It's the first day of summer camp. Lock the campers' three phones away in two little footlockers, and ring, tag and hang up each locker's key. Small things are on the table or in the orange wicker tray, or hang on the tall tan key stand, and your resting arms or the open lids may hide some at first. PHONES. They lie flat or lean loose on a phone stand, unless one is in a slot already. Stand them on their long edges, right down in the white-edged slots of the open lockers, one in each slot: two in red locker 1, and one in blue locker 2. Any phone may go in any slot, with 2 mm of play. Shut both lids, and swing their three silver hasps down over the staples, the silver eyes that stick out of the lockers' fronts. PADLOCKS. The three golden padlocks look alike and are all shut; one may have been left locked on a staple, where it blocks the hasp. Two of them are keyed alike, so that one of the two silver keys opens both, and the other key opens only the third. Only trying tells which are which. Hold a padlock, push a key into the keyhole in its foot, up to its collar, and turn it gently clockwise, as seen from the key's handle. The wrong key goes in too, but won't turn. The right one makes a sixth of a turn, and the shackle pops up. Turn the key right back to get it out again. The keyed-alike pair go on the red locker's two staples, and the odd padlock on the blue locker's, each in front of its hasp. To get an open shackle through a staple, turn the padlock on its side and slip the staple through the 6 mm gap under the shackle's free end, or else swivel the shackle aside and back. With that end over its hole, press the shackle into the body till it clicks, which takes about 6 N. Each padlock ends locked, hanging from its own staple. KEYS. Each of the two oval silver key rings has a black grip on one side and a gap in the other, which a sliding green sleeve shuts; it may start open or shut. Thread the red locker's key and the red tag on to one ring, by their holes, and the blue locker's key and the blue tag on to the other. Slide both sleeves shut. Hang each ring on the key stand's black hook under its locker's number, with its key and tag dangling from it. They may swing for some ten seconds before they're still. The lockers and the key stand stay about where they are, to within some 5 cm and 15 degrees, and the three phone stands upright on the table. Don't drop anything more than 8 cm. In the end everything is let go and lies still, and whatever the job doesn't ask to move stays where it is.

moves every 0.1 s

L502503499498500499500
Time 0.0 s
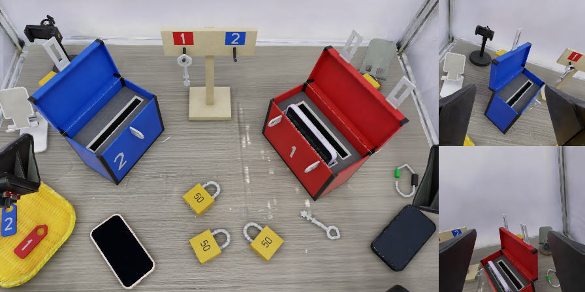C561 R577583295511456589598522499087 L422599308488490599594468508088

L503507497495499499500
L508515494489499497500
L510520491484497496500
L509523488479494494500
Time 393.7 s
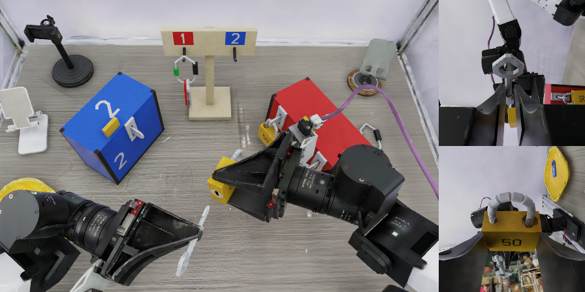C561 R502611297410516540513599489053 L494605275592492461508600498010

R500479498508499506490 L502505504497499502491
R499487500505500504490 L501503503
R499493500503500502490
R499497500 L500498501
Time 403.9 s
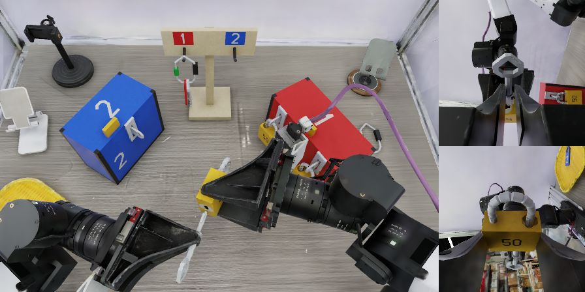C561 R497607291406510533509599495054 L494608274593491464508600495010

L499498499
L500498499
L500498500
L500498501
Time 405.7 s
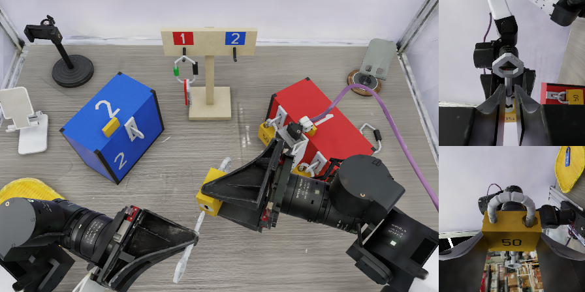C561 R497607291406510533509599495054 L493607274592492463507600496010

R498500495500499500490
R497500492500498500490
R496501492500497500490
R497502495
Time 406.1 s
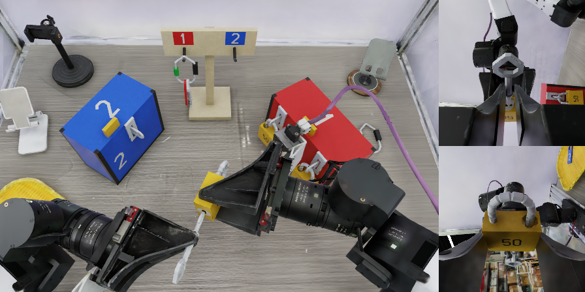C561 R497606289406510532509600496054 L493607274592491462508600496010

R496502493499497500490
R496502492499496500490
R496502492499496500490
R496502491499496500490
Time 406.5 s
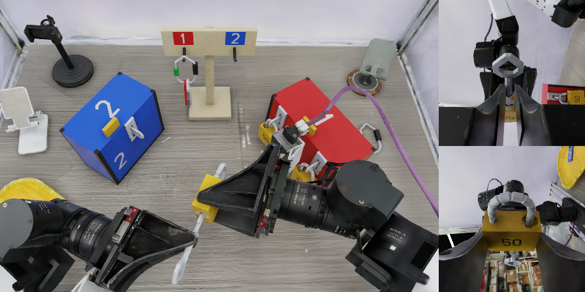C561 R496606288406510531509600496054 L493606273592491462508600497010

R495502489499495500490
R496502491499496500490 L501502501
R496502491499496500490 L501502501
R496502491499496500490 L501502501
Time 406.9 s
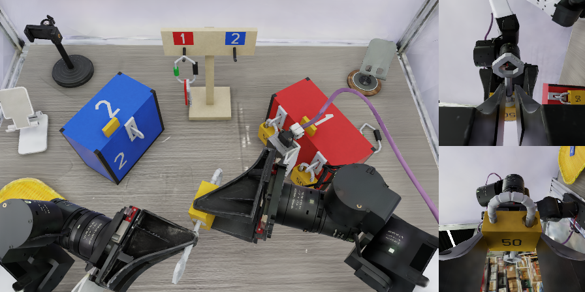C561 R495606285405510528509600497054 L493606274592491462508600497010

R496502492499496500490 L501502501
R496502492499496500490
R497502492499496500490
R497502492499496500490
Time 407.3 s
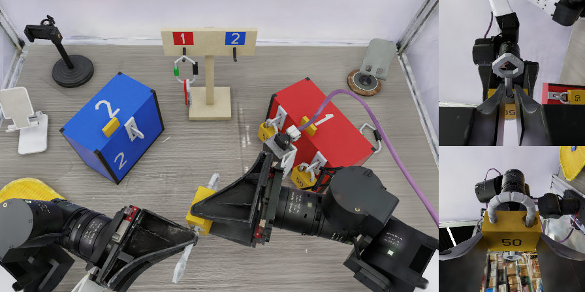C561 R494606283404510526509600497054 L493606274592491463508600496010

R498502494499497500490
R498502496
R499502497
R499502497
R499502497
R499502497
R499502498
R499502498
R499501498
R499502498
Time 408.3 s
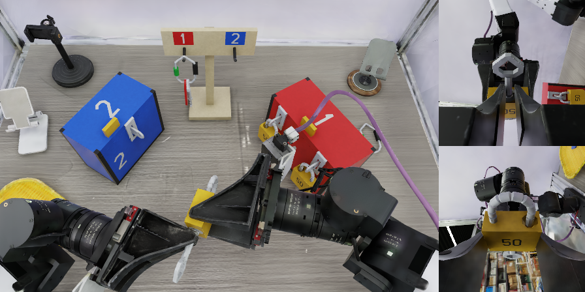C561 R494607283404510525510599497054 L493606274592491463508600497010

R499501498
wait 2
R500501499499499498490
R500501499499499496490
R500501499497499493490
R500501499496499490490
R500501499496499487490
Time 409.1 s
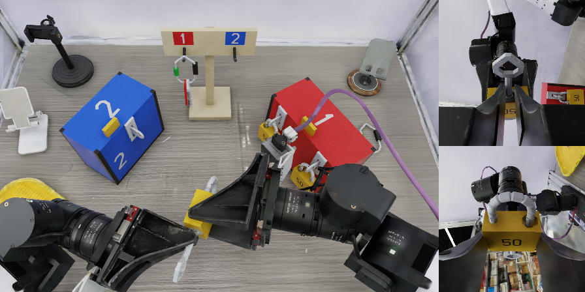C561 R494607282404515524514599494054 L493606274592491463508600496010

R500501499496499486490
R500501499497499485490
R501502499497499485490
R501502498496500482490
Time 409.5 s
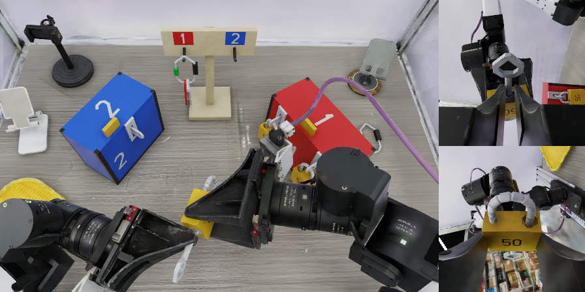C561 R493607282407528522526596489054 L493606274593491463508600497010

R502503499495500478490
R502503499494500475490
R503505499493500473490
R504506498493500473490 L500502499
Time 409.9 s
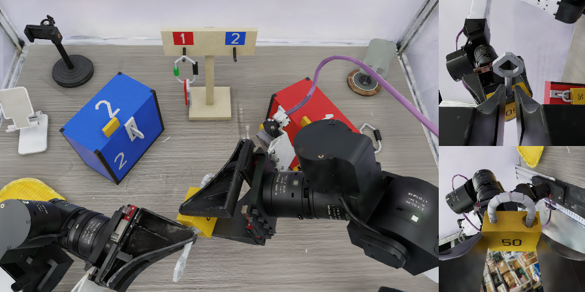C561 R493606283415549519546587482054 L493605274593490464509600498010

R505506497493500473490 L500503499
R505506496493500473490 L500503499
R506507496493499472490 L500503499
R506506496493499472490 L500503499
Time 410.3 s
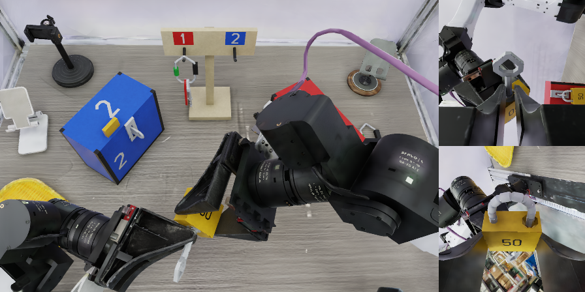C561 R493607283431571514567570475054 L493605274593490464509600498010

R506506496492499473490 L500503499
R507506496493499476490 L501503498
R507506496494499479490 L501503498
R506505496496500485490 L500503498
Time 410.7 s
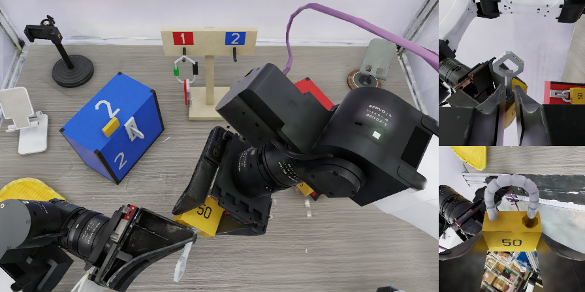C561 R493607283446584508579554472054 L493605274593491464509600498010

R506504496498500490490 L500503498
R506503496499500494490 L500502498
R505502496499500496490 L500502499
R505502496499500496490 L500502499
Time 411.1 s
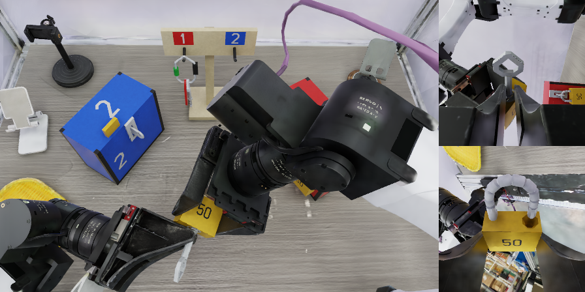C561 R493607283450586507582550472054 L493606274593491464509600497010

R505502496499500496490 L500502499
R505502496499500497490
R505502497499500497490
R505502497
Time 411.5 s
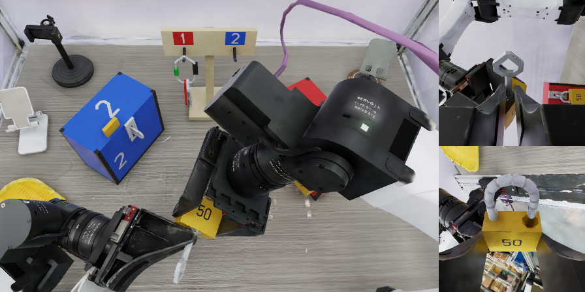C561 R494607282452587507583548472054 L493606274593491463509600497010

R505502498
R504501498
R504501498
R504500499
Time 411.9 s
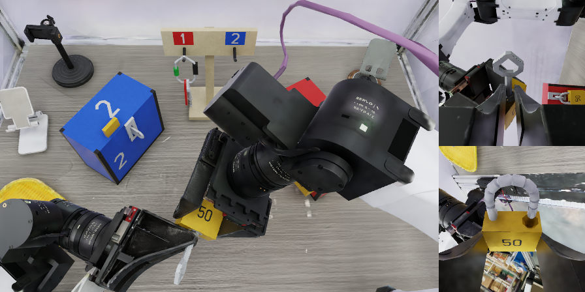C561 R494608282452588507583547472054 L493606274592491463508600497010

R503500499
R503500499
R503501499
R503501500
R503501500
R503501500
R503501499
R502500500501500504490
R501500500503500509490
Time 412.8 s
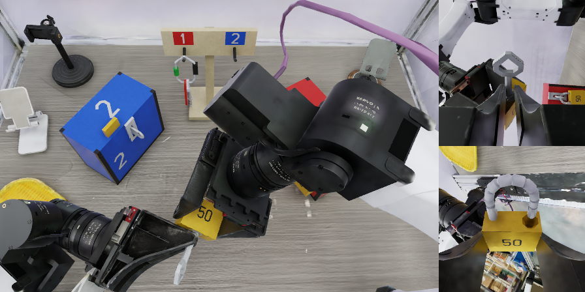C561 R494608282452587507583548472054 L493606273592491462508600497010

R501500500505500516490
R500497500508500523490 L500498500
R499494500509499527490 L500495501
R498493501510499528490 L500495502
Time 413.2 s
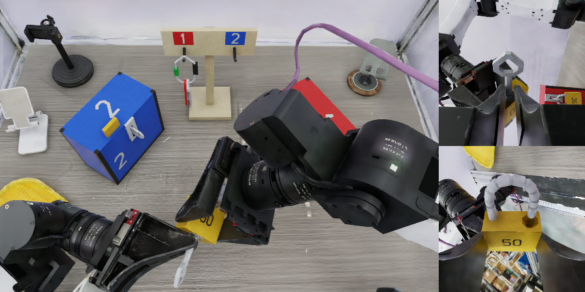C561 R494609281436576512572565475054 L493607273592492461507600495010

R497492502510499528490 L500496504
R497492502510499528490 L501497504
R497491502510499528490 L500496504
R497491501510498529490 L500495504
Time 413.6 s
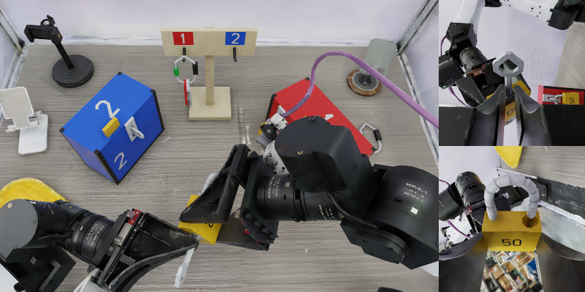C561 R494609281422560518557580480054 L493608273592492461506600494010

R497490501511498529490 L500494504
R497489501512498530490 L500494503502498498491
R496488501512498530490 L499493503503498498491
R496487501512497530490 L499492503503498498491
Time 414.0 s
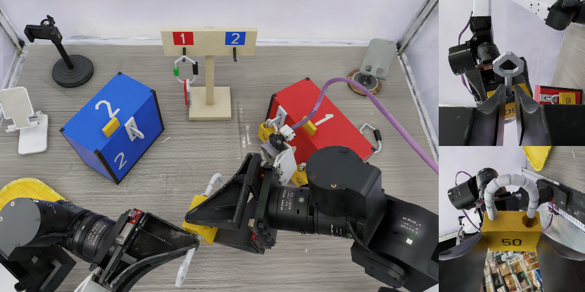C561 R494611282409535523533593486054 L493609273592493461505600492010

R495486501512497527490 L499491503504498497491
R495484501511497525490 L499489502505498496491
R496484500510498519490 L499488502505498496491
R497484501508498514490 L499489500505499496491
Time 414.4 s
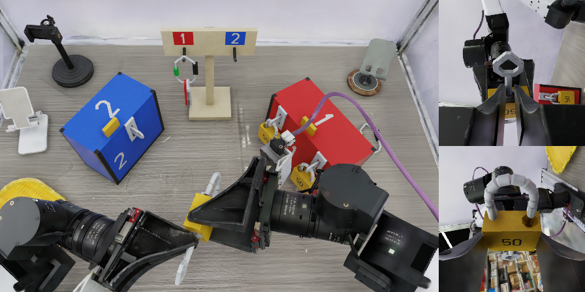C561 R494610282405519524517598491054 L493609274592492463505600492010

R498487501507499510490 L500490500504499497491
R499490501506499508490 L501493500503500498491
R499493501505499506490 L501496500
R500496501504500505490
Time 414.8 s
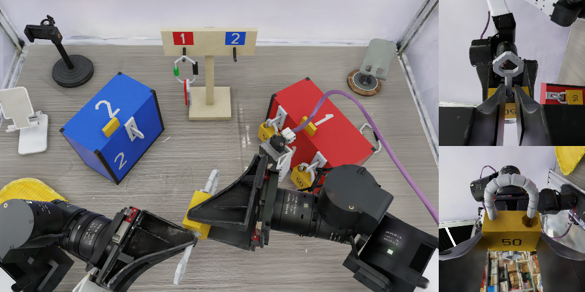C561 R493608282404514524513599494054 L493607274592491463508600496010

R500497501503500504490
R500498501503500503490
R500498501502500502490
hold
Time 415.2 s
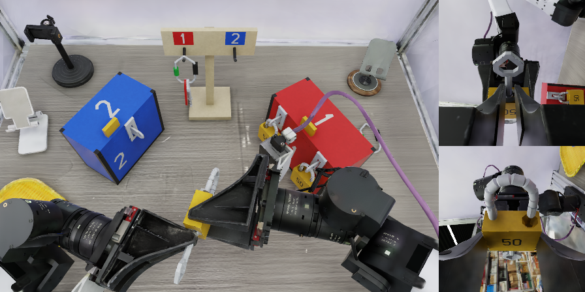C561 R493607282403510524509600496054 L493606274592491463508600496010

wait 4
L499503500
L497505501
L498505501
L498504500
